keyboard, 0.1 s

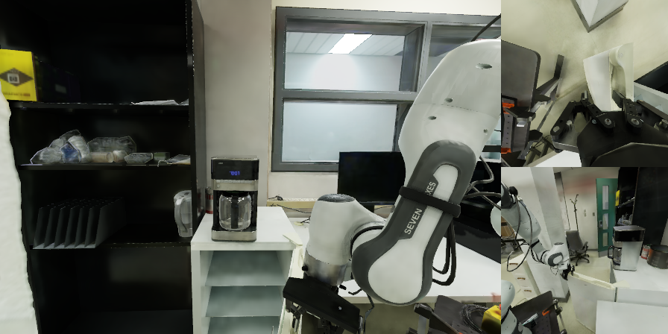R 146 457 417, -10 99 2, -87 -10 49, 61. Camera 443, 0 14 99, 100 -1 0

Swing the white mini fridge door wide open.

> d9 s1 q1 x1
